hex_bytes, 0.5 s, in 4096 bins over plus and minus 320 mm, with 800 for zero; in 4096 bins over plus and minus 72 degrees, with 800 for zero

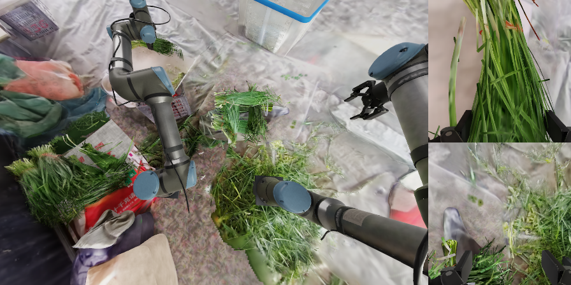R 610 496 298, 0 100 1, -1 1 -100, 87. L -453 635 949, -24 89 38, 23 -32 92, 87. Camera 946, -2 96 28, 100 2 0

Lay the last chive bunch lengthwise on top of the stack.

80080080080080080000080F7FB829800800800010
